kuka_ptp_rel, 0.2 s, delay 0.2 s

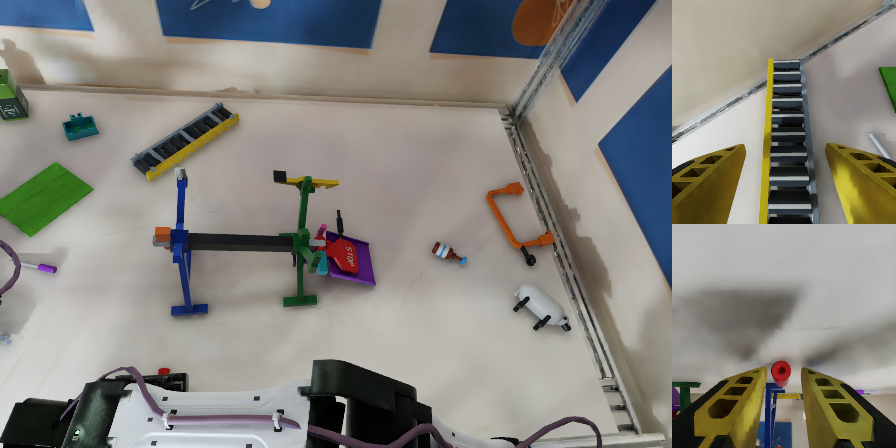R joints 82 137 111 -58 30 -99, 155 159 14, 49 1 -87, 0 100 0, 33. L joints 19 76 24 1 -24 -26, 262 469 39, 42 58 -70, 81 -59 0, 78. Camera -1 -2 699, 53 -14 -84, -8 -99 12

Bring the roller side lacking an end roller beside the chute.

R: GRIP(33.3)
L: PTP_REL {A1 0.66, A2 1.53, A3 0.42, A4 1.08, A5 0.50, A6 0.53}
L: GRIP(78.0)
